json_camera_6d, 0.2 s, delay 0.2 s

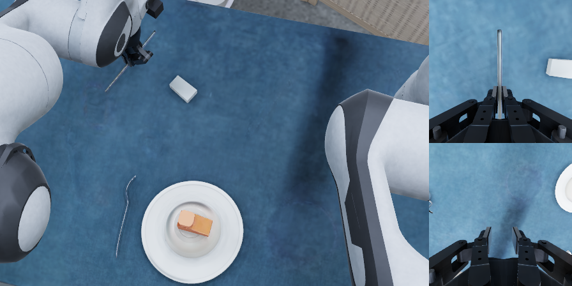R 264 9 816, 0 29 96, -100 6 -2, 30. L -179 -180 1123, -1 30 96, 81 56 -16, 6. Camera 1090, 0 -29 -96
{"right": {"position": [0.264, 0.009, 0.816], "rotation": [0.061, 0.954, -0.293, -0.998, 0.058, -0.020], "gripper": 0.030}, "left": {"position": [-0.179, -0.180, 1.123], "rotation": [0.580, -0.777, 0.247, 0.815, 0.557, -0.162], "gripper": 0.006}}

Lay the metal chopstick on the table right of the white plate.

{"right": {"position": [0.264, 0.009, 0.816], "rotation": [0.060, 0.954, -0.293, -0.998, 0.057, -0.020], "gripper": 0.030}, "left": {"position": [-0.178, -0.178, 1.119], "rotation": [0.580, -0.776, 0.247, 0.814, 0.556, -0.165], "gripper": 0.000}}
